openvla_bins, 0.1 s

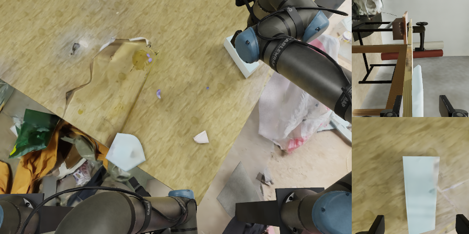R 239 -242 1021, -5 28 96, 89 -43 18, 88. L -135 205 983, -61 -77 19, 6 -29 -96, 48. Camera 1018, 6 -29 -96

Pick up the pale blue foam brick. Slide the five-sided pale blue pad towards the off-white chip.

128 129 134 127 127 125 255 127 125 129 128 128 128 138
